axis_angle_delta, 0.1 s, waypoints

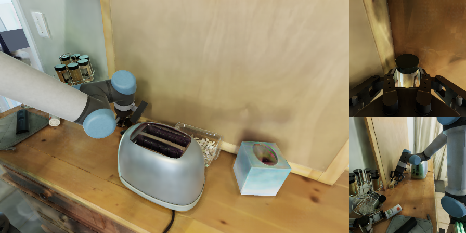R 542 -85 31, 32 38 -87, -93 -3 -36, 40. Camera 35 -561 526, 75 34 -57, 44 -90 5

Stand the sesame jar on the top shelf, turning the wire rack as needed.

position: -0.5 0.2 0.9; rotation: 0.22 0.96 0.15 0.7; gripper: 0.0
